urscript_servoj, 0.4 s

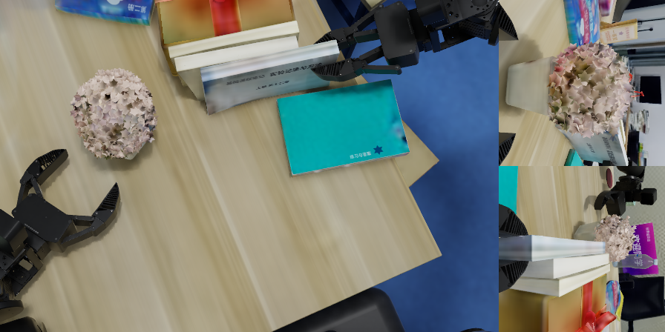R joints 85 -130 -31 -80 -81 -43 40, 474 -162 96, 18 91 -37, 98 -19 0, 20. L joints 4 32 1 -95 19 5 -53, 468 209 49, 55 -79 -26, -82 -57 0, 93. Camera 216 58 901, 18 -7 -98, -38 -93 0
servoj([1.4797, -2.2742, -0.5412, -1.3899, -1.4160, -0.7466, 0.6924]) # right
rq_move(202) # right
servoj([0.0760, 0.5510, 0.0148, -1.6586, 0.3233, 0.0839, -0.9238]) # left
rq_move(4) # left

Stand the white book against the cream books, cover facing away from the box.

servoj([1.5101, -2.2898, -0.5535, -1.3577, -1.4292, -0.7659, 0.6987]) # right
rq_move(255) # right
rq_move(2) # left
